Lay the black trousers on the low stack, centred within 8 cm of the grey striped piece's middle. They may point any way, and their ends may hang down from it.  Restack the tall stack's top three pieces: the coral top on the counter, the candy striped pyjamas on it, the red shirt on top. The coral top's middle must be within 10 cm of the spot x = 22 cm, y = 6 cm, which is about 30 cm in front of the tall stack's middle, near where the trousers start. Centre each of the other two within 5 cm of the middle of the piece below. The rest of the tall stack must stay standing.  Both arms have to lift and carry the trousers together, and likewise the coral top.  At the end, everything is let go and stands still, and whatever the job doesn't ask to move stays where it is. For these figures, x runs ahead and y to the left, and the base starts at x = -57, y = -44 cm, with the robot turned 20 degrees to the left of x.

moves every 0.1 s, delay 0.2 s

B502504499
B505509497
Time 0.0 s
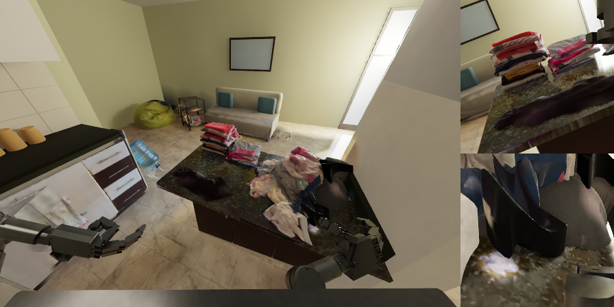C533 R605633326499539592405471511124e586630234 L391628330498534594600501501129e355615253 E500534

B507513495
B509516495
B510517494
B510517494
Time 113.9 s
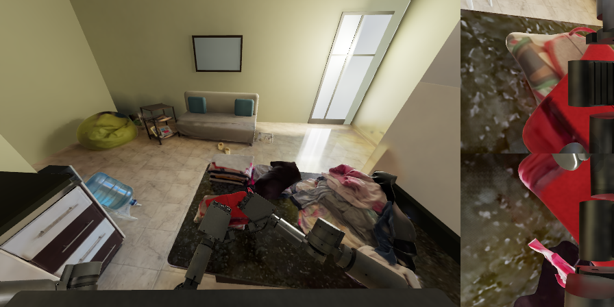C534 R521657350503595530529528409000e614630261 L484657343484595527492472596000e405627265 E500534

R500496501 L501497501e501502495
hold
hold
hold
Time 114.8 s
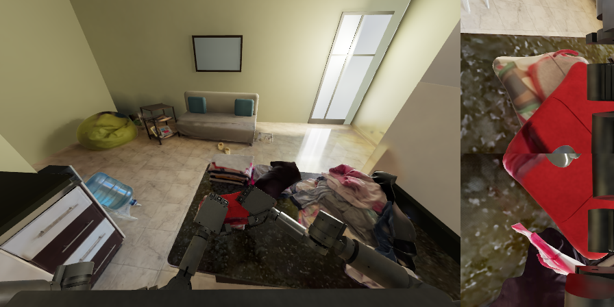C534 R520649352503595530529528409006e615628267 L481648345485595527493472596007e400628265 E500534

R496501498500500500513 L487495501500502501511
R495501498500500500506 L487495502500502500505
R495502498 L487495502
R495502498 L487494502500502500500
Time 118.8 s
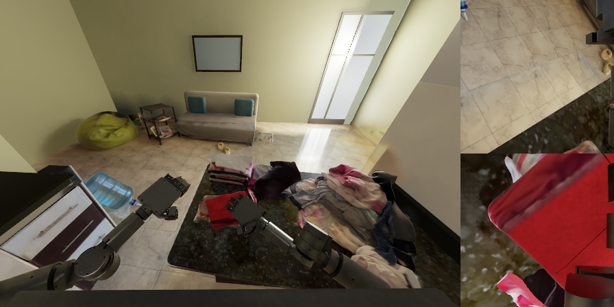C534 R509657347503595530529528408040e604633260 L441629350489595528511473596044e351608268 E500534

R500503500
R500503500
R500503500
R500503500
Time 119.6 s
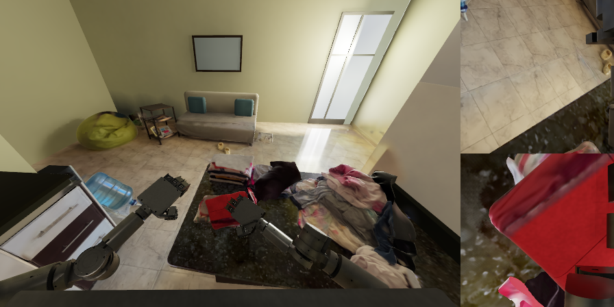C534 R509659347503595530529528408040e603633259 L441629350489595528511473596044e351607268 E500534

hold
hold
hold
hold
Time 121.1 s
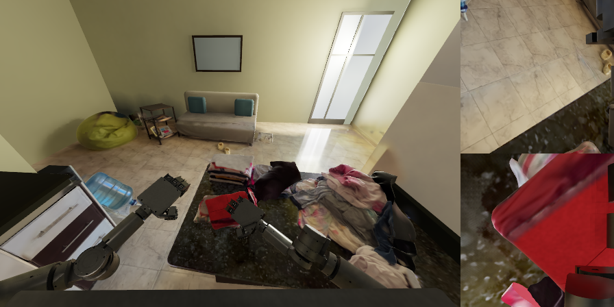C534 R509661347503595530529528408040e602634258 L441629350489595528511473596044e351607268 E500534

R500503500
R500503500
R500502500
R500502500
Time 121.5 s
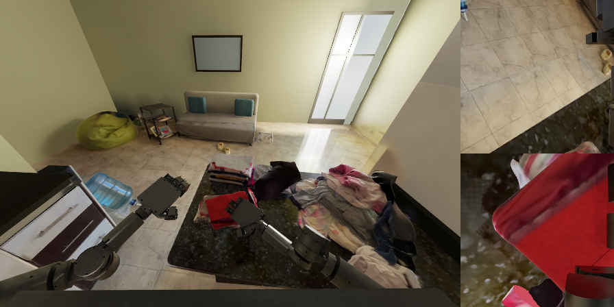C534 R509662347503595530529528408040e601634257 L441629350489595528511473596044e351607268 E500534

R500502500
R500503500
R500503500
R500503500
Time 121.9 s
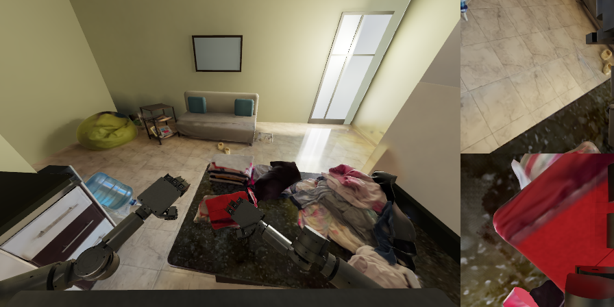C534 R509663347503595530529528408040e601634257 L441629350489595528511473596044e351607268 E500534

R500503499
R500502499
R500502500
R500503500
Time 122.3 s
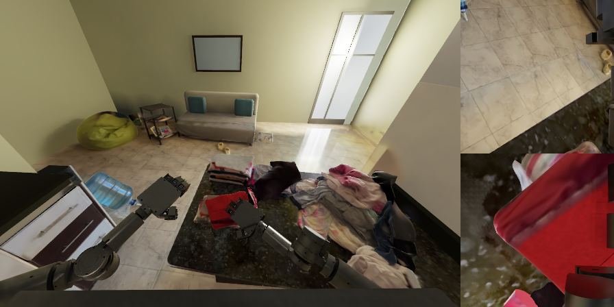C534 R509664347503595530529528409040e600634256 L441629350489595528511473596044e351607268 E500534

R500503500
R500503500
R500503500
R500503500
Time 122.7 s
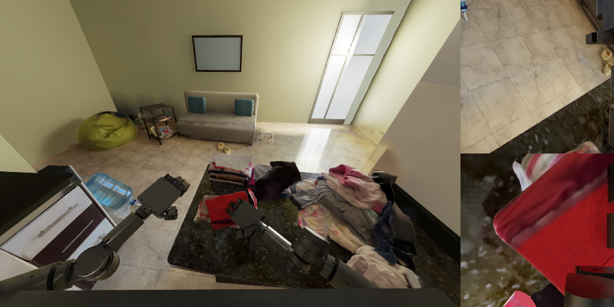C534 R509664347502595530529528409040e600635256 L441629350489595528511473596044e351607268 E500534

R500500500
R500500500
hold
hold
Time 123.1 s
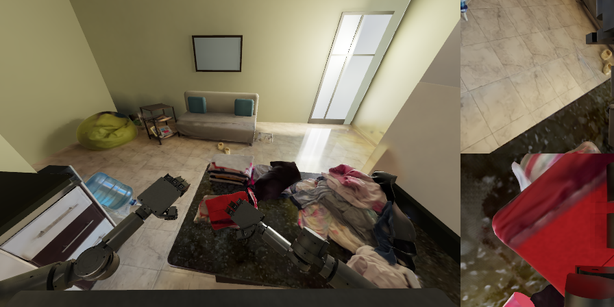C534 R509664347502595530529529409040e600635255 L441629350489595528511473596044e351607268 E500534

hold
R500502500500500500494
R499504500500500499494
R499504500500500499491
R500504500500500500494
R500504500500500500492
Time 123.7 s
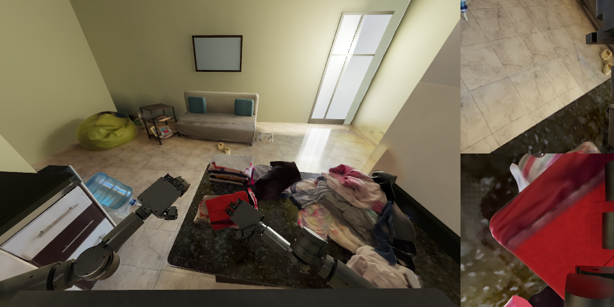C534 R509665347502595531529529409030e599635255 L441629350489595528511473596044e351607268 E500534

R500504501500500500492
R500504502500500500495
R500504503500500500494
R500504502500501500493
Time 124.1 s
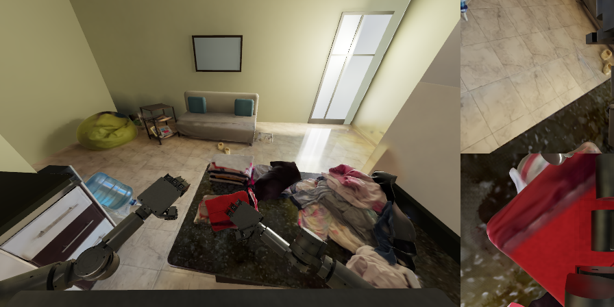C534 R508666347502595530530529409012e598635255 L441629350489595528511473596044e351607268 E500534

R500504502500501500493
R500504501
R501503500
hold
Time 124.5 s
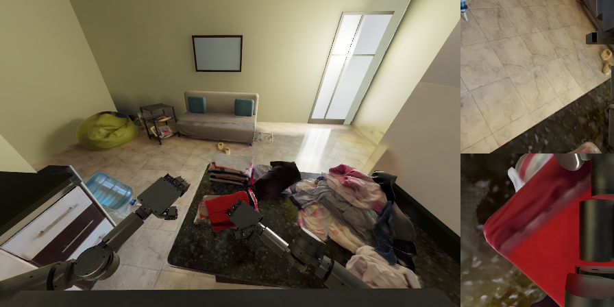C534 R508667348501595530529529409000e596635254 L441629350489595528511473596044e351607268 E500534

hold
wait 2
R501494501
R500487501
R501479501
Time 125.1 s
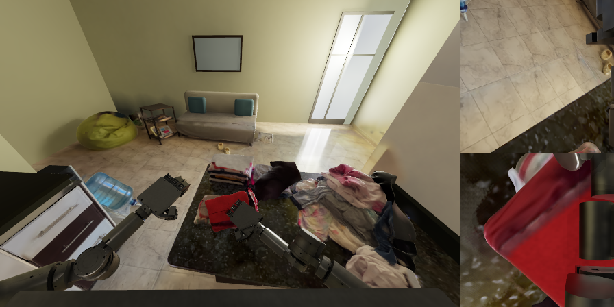C534 R508667348502595530529529409000e597635255 L441629350489595528511473596044e351607268 E500534

R501472502
R500470505
R499470507
R499483504
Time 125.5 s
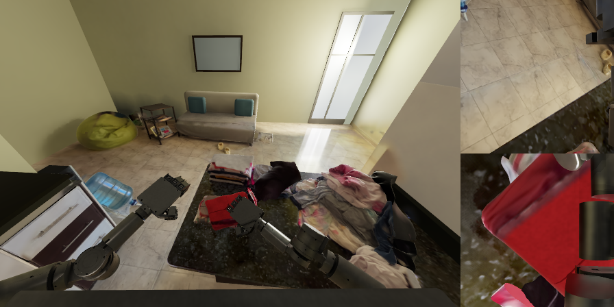C534 R508659349503595530529528408000e601633260 L441629350489595528511473596044e351607268 E500534

R500496501
hold
hold
hold
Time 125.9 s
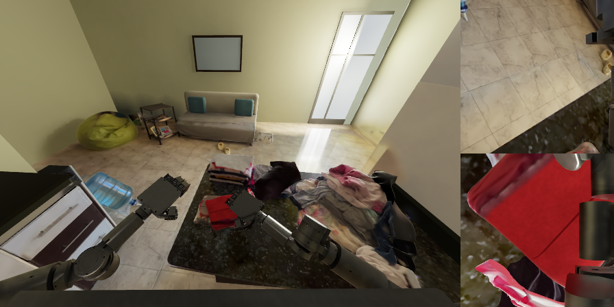C534 R508652350502595530529529409000e603631265 L441629350489595528511473596044e351607268 E500534

hold
R500501500501500500515
R499502500501499500515
R499503499502499500510
R499502499
R499502499502500501500
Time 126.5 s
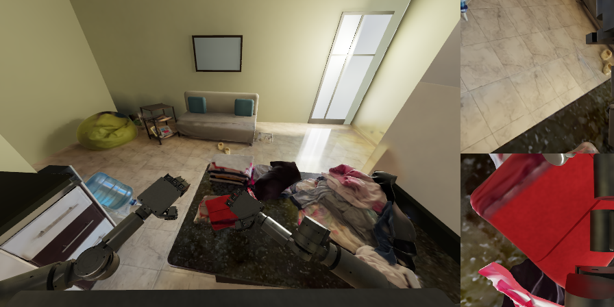C534 R508653350503595531529529409013e603631264 L441629350489595528511473596044e351607268 E500534

R499502499
R499502499502500501500
R499502499502500501516
R500503499502500500516
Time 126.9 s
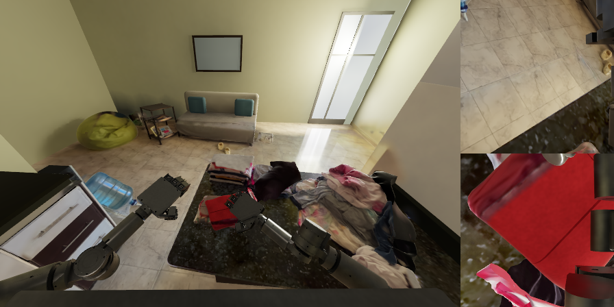C534 R508654350502594533529531410013e602633261 L441629350489595528511473596044e351607268 E500534

R500503499502500500507
R500502499502500501500
R500502499
R500502499502500501500
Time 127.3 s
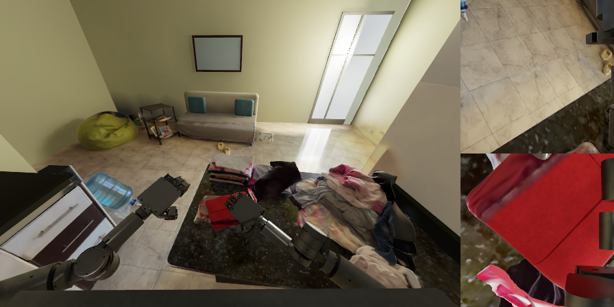C534 R508655349501593536529534411028e600634258 L441629350489595528511473596044e351607268 E500534

R500502499
R499503498502500500516
R500503499503500500516
R500502499502500501508
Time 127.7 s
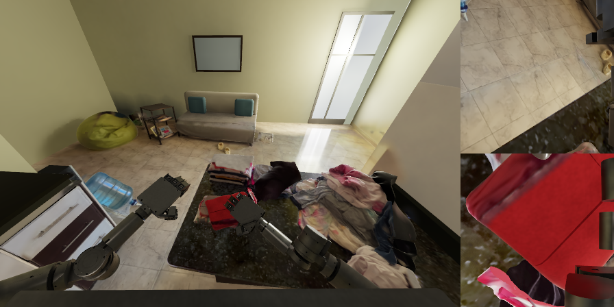C534 R508655349500592538528537411032e599635255 L441629350489595528511473596044e351607268 E500534

R500502499502500501500
R500503499
R499503498502500501500
R500502499
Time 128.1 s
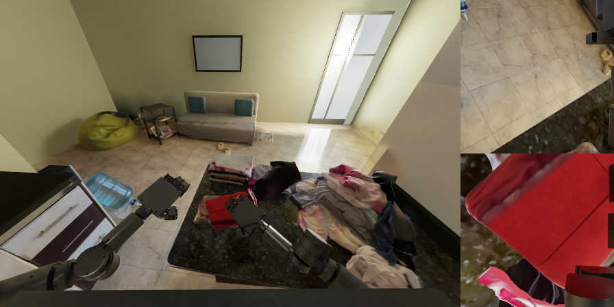C534 R508656349499591541528540413042e596636251 L441629350489595528511473596044e351607268 E500534

R500502499501500500500
R500503499502500500500
R500503498
R500503498501500501500
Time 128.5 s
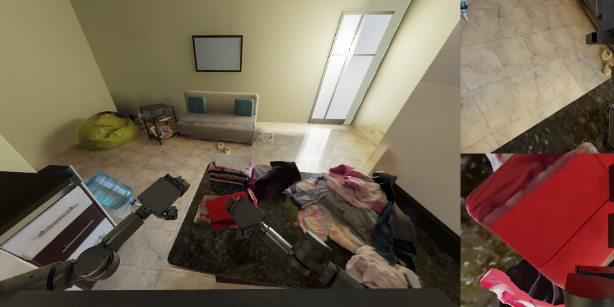C534 R508657349499590543527542414042e594636248 L441629350489595528511473596044e351607268 E500534

R500502499502500501500
R499502499
R500503499502500500500
R500503499
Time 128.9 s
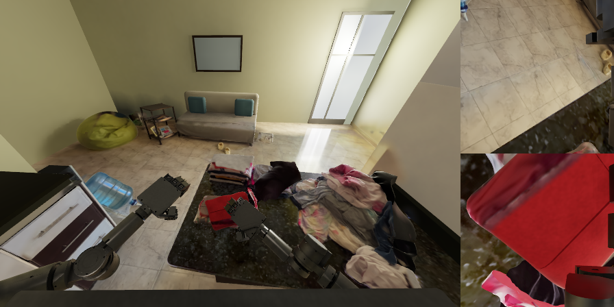C534 R508658348498589545527544414042e592636245 L441629350489595528511473596044e351607268 E500534

R499503499
R500502499
R500503499
R500503500
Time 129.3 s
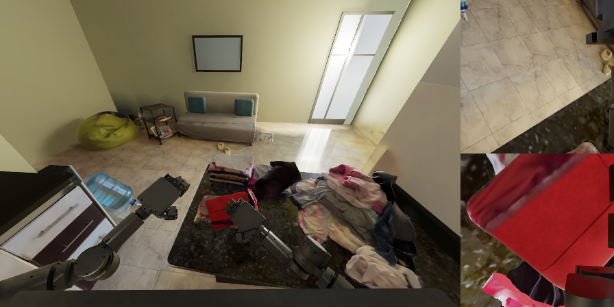C534 R508659348498588547527546415042e590637244 L441629350489595528511473596044e351607268 E500534

R500503499
R500502499501500501500
R500503500
R500503500
